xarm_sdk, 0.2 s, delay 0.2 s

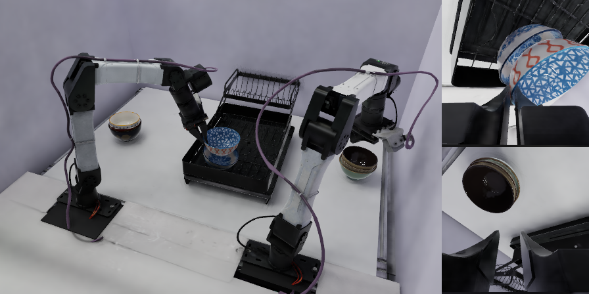R 378 -438 200, 14 -13 -98, -77 61 -19, 29. L 247 14 164, 18 -31 -93, 49 -79 36, 5. Camera -584 -359 820, 75 29 -60, 36 -93 0
right.set_servo_cartesian([377.8, -438.1, 200.4, -169.0, -1.2, -128.7])
right.set_gripper_position(283)
left.set_servo_cartesian([246.8, 14.4, 163.7, 159.0, 0.8, 31.6])
left.set_gripper_position(53)

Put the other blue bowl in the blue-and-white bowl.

right.set_gripper_position(295)
left.set_servo_cartesian([242.9, 13.6, 148.2, 160.6, 1.4, 31.1])
left.set_gripper_position(0)
